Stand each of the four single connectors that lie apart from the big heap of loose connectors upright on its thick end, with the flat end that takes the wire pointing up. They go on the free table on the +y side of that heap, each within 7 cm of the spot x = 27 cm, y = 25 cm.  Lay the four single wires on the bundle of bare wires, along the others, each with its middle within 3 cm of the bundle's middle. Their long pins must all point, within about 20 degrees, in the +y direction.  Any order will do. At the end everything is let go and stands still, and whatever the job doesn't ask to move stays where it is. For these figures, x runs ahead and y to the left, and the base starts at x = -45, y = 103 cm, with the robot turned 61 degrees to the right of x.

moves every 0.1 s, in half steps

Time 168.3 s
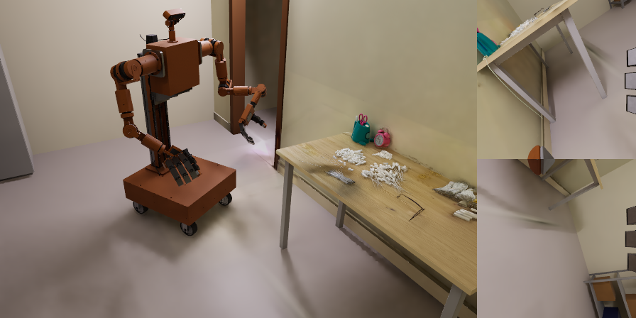C528 R438761681558580481540493592114e342721746 L540770865594524474472504404121e470719928 E500534

R500486500e500486500 L500486500e500486500 B500500502
R496478500e496472500 L498470497e498472501
R493470500e496464500 L498462497e498464501
R496468500e497464499 L497464499e498464501
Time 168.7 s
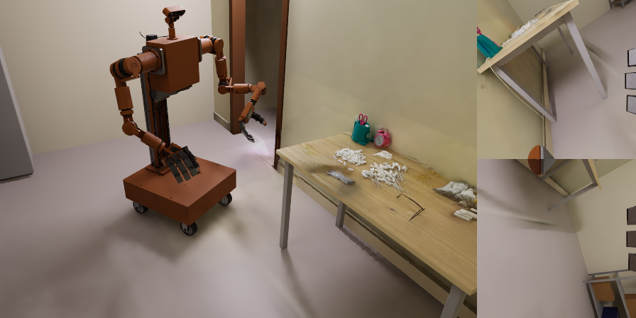C528 R438756681557580481540493592114e342717746 L541765865594524474472504404121e470715928 E500534

R496468500e498464501 L497464499e498464501
R496468500e498464501 L499464498e500464500
R497468502e498464501 L499462498e500464500
R497468499e497464499 L499462498e500464500
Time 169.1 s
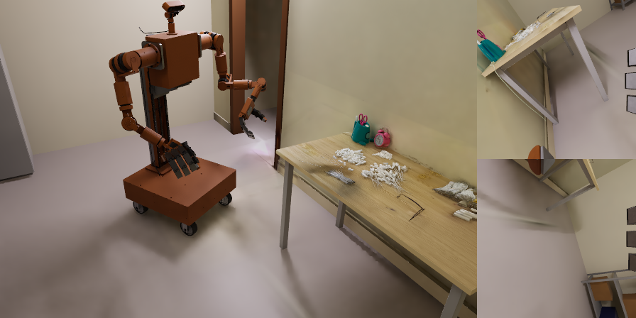C528 R438749681557580481540493592114e342710746 L541758865594524474472504404121e470708928 E500534

R497468499e497464499 L499464498e500464500
R496476500e496474500 L499472498e498474501
R496490500e497486502 L499484498e498488501
Re501494502 L497496499e498494501
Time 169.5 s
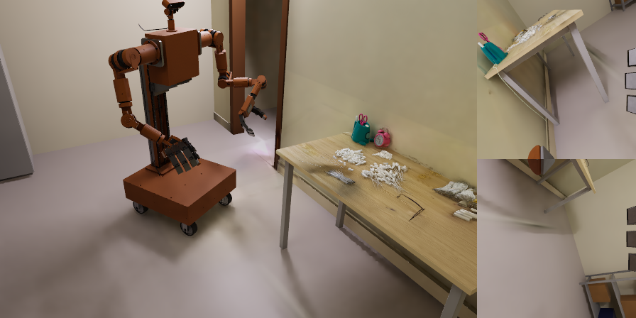C528 R439744681558579481539493592114e342706746 L541755865594524474473504404121e470704928 E500534

R496504500e503494501 Le498494501
R496504500e503494501 Le497494499
R498502501e503494501 Le497494499
R498502501
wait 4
L501498497499502498500e502498499
L502494489500506496500e505498497
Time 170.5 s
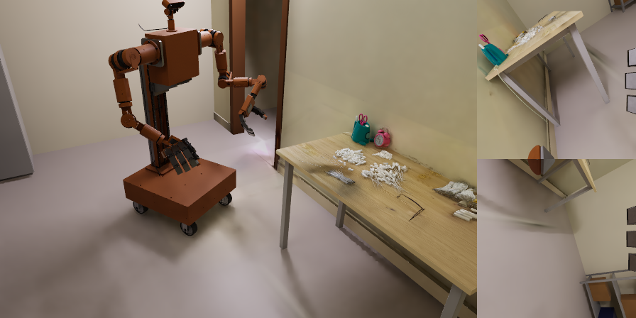C528 R438744681558579481540493592114e341706746 L541754865594522473472504404121e470704927 E500534

L507488481501512490500e510496493
L511482469501520483500e515496493
L513476461502526477500e521494491
L513470454503532475500e526492488
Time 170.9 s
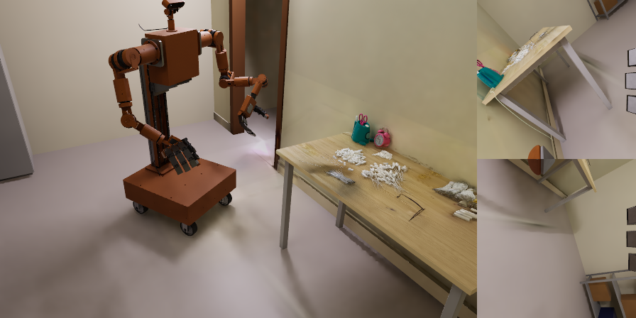C528 R438745681558579481540493592114e341706746 L542750857590510458457509410121e473703926 E500534

L514464448502536470500e529490486
L514460444503542467500e532488484
L510456439503548465500e537486483
L508452438506550461500e537484483
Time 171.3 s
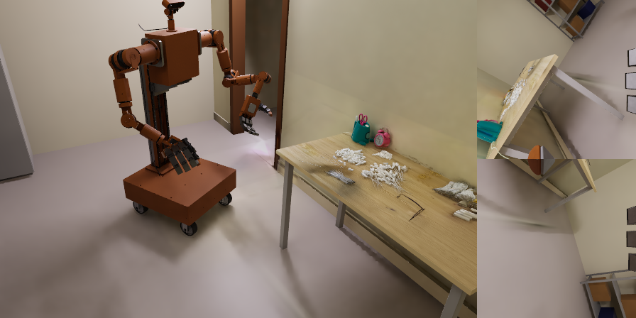C528 R438745681558579481539493592114e341706746 L545741845571491430434524429121e480701923 E500534

L501452440506554458500e537482483
L498452442508558457500e541480483
L496452446512560456500e545476481
L493452452514562455500e545474481
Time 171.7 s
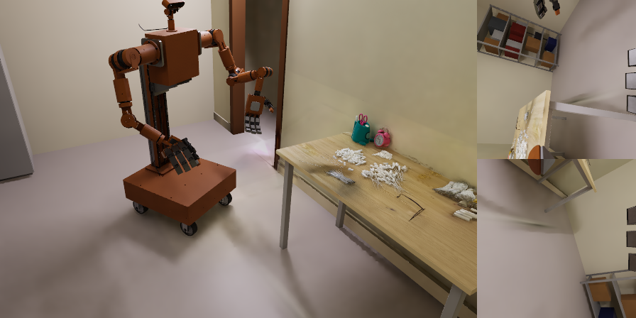C528 R438745681558579481539493592114e341706746 L543731832528480406422552465121e488697919 E500534

L492458462517562456500e542474485
L492460472520562454500e545470485
L495462482523562454500e543468486
L498468494527562457500e542468485
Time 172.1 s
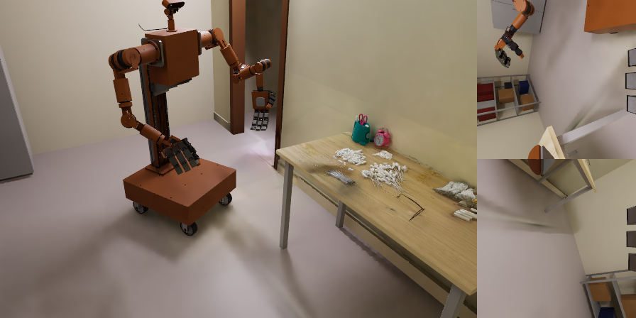C528 R438745681558579481539493592114e341706746 L540724827476494403438578511121e497691916 E500534

L504466502529560457500e543464486
L510466512532556458500e542464487
L517466520535554458500e540464488
L523466525536550460500e538462492
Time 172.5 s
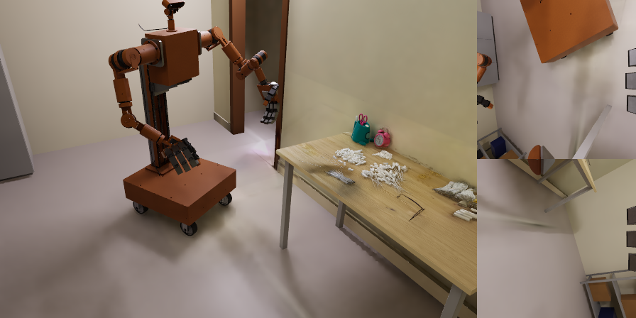C528 R438745681558579481539493592114e341706746 L542717830441530425476583551121e505684914 E500534

L531464533536544460500e536462493
L534462538538540463500e533464495
L537456538539536465500e532462494
L539452539536530467500e528464496
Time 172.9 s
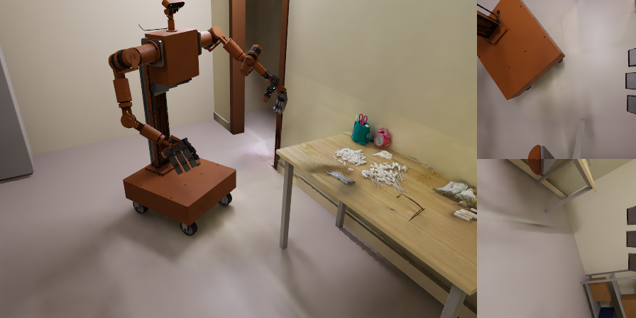C528 R438745681558579481539493592114e341706746 L548709838435563458515565574121e512676912 E500534

L538452540534526468500e525468498
L537450538534522471500e523470499
L534452535531520475500e521470499
L531454530526516478500e517474501
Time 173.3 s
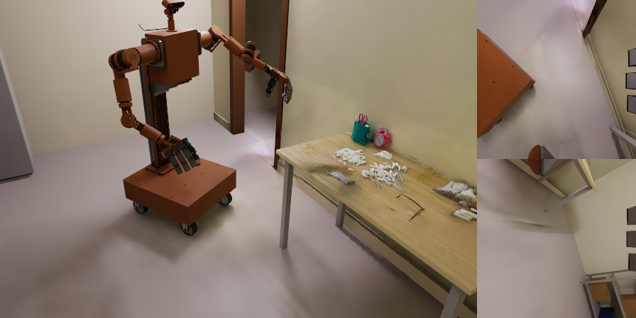C528 R438745681558579481539493592114e341706746 L555700846445582486539540583121e517670912 E500534

L525460527521510481500e514478500
L520466520517508486500e512482500
L514474515512506490500e507488500
L508486509506502494500e503494501
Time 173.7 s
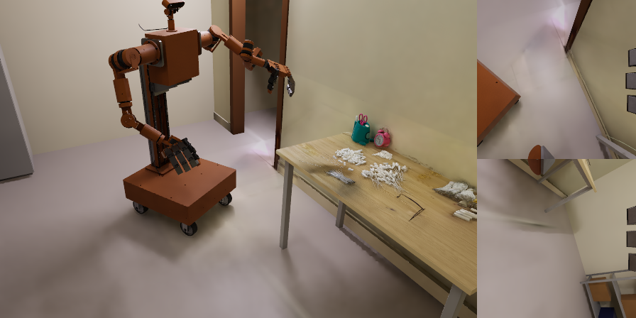C528 R438745681558579481539493592114e341706746 L558694850452588499546527584121e519667912 E500534

L503494505e502496499
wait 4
B504498498
B509496497
B513494495
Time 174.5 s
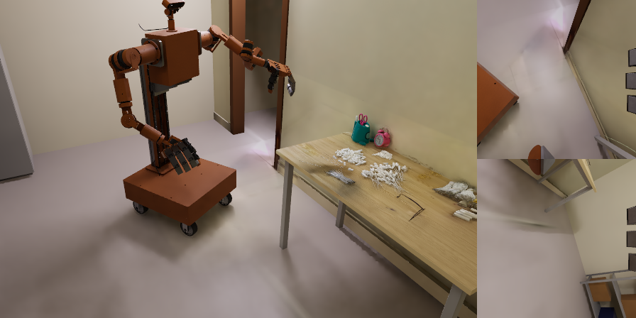C528 R439745681558579481539493592114e342706745 L559694850453588499547526585121e520667911 E500534

B517493495
B518492495
B518492494
B518492493
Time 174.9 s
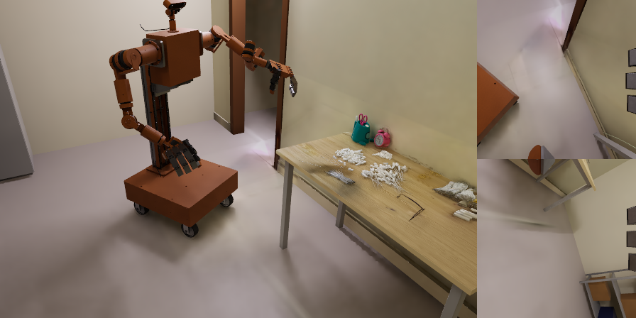C528 R440745676558579480540493591114e344706742 L562694845453588500547526584121e523667907 E500534

B518492493
B518492493
B519492493
B519492493
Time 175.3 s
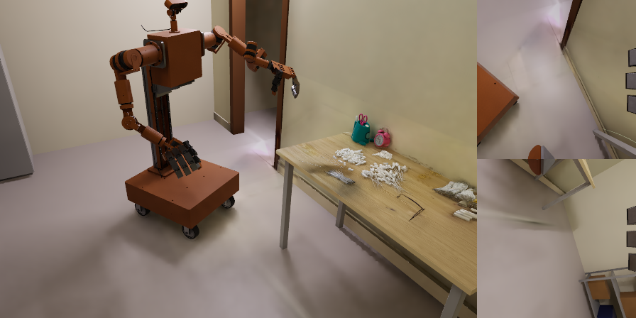C528 R441745671558579480542493591114e345706738 L565694838453588500549526583121e527667900 E500534

B519492493
B518492493
B518492493
B518492493
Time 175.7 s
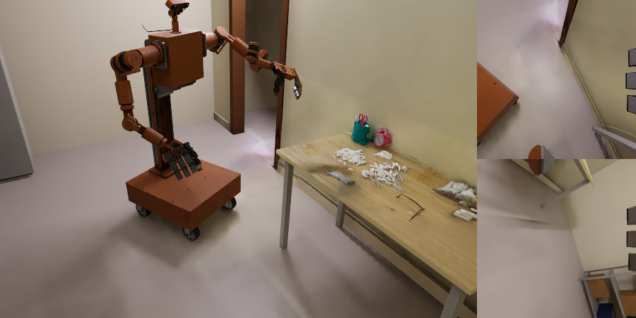C528 R441745667557579479542493590114e347706735 L567694832453588501549526583121e530667895 E500534

B518492493
B518491493
B518491493
B518491493
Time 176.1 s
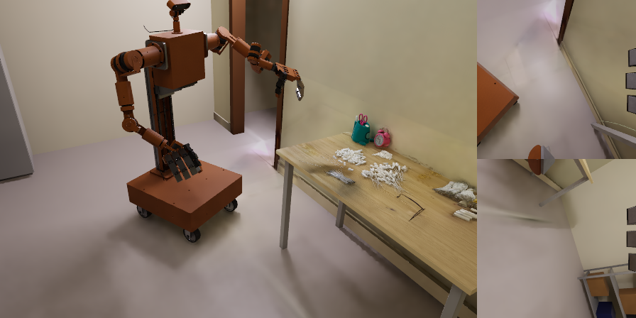C528 R442745662557579478544493590114e348706731 L570694826453588501550526582121e533667889 E500534

B519492493
B519492493
B519492493
B519492493
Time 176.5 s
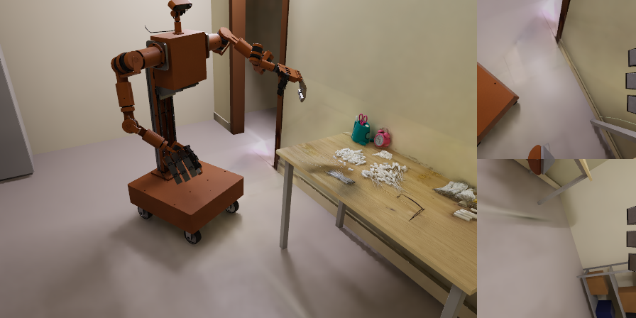C528 R442745658557579478545493589114e349706728 L573694820453588502551526582121e536667884 E500534

B518492493
B518492493
B518492493
B518492493
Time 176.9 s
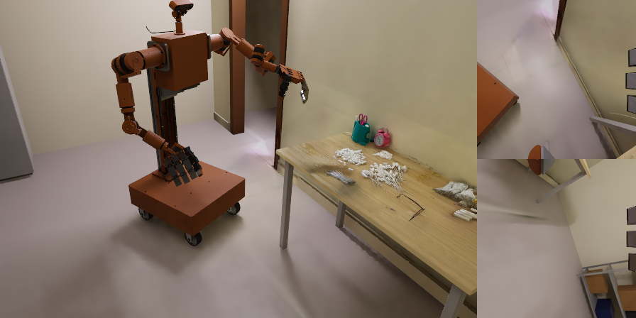C528 R443745653556579477546493589114e351706724 L575694813453588503552526581121e539667878 E500534

B518492493
B518492493
B518492493
B519491493
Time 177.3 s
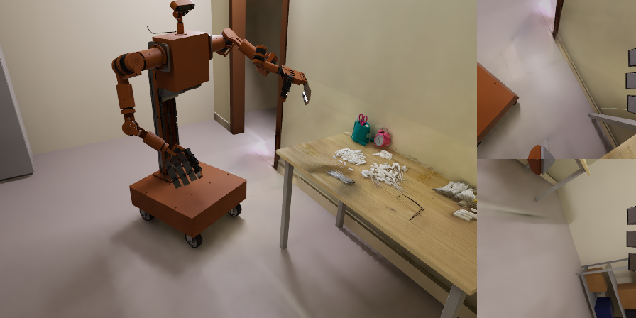C528 R443745648556579476547493588114e352706720 L577694807453588503553526580121e543667872 E500534

B519491493
B519491493
B519492493
B518492493
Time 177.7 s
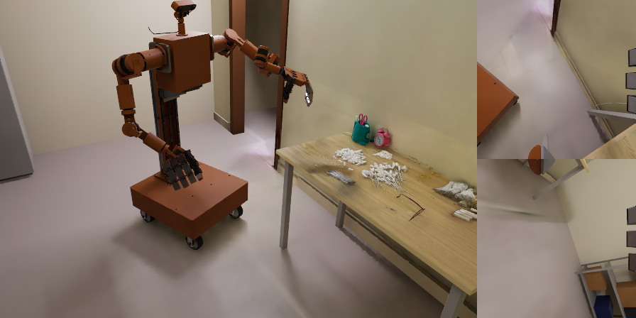C528 R444745643556579476548493588114e353706717 L580694801453588504554526580121e546667866 E500534

B518492493
B518492493
B518492493
B518492493
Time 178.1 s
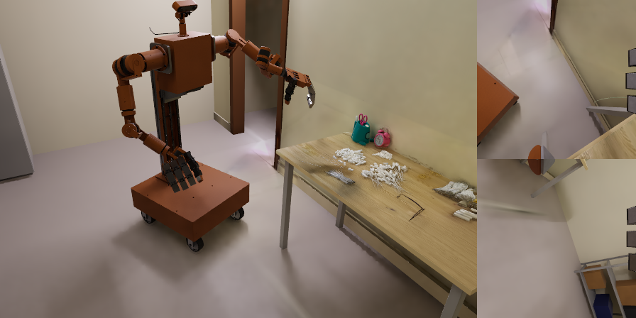C528 R444745638556579475549493587114e355706713 L582694793453588504555526579121e549667859 E500534

B518492493
B519492493
B519492493
B519492493
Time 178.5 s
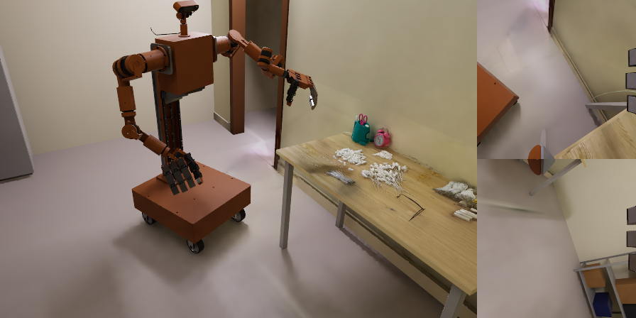C528 R444745634555579474550493586114e356706709 L584694788453588505556526578121e552667854 E500534

B519492493
B518492493
B518492493
B518492492
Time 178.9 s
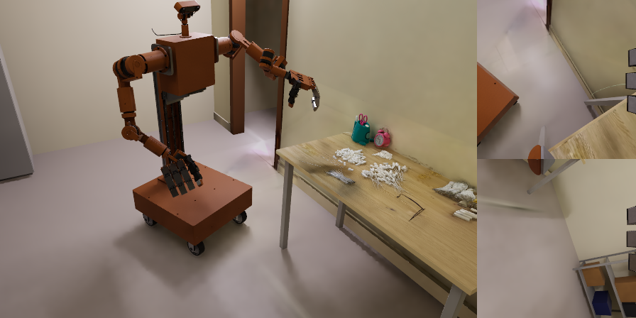C528 R444745629555579474551493586114e357706706 L586694781453588505557526578121e554667848 E500534

B518491493
B518491493
B519491493
B519492493
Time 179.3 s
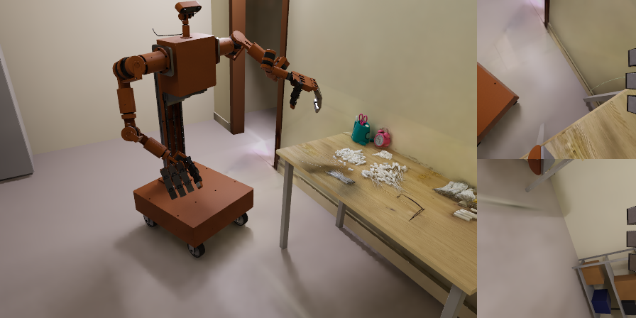C528 R444745624555579473552493585114e358706702 L588694775453588506558526577121e557667842 E500534

B519492493
B519492493
B518492493
B518492493
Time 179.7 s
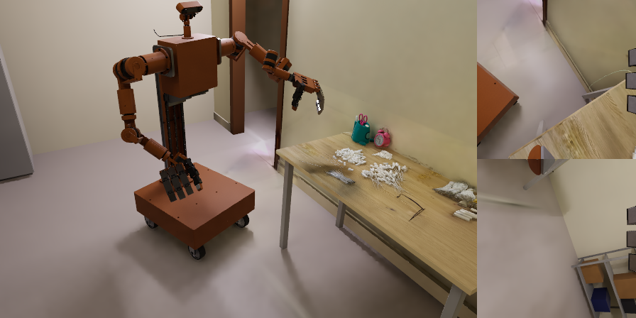C528 R445745620554579472553493584114e359706698 L590694768453588507559526576121e560667835 E500534

B518492493
B518492493
B518492493
B518492493
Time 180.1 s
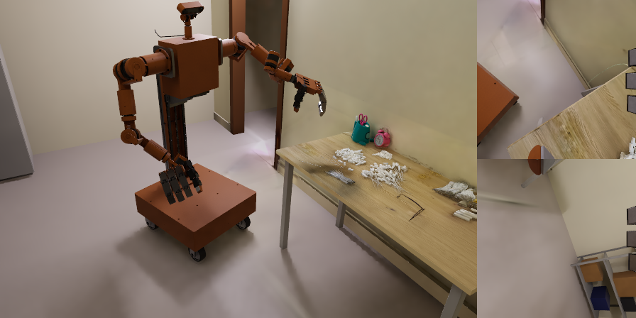C528 R444745615554579472554493584114e360706694 L592694762453588507560526576121e562667829 E500534

B519492493
B519492493
B519492493
B519492493
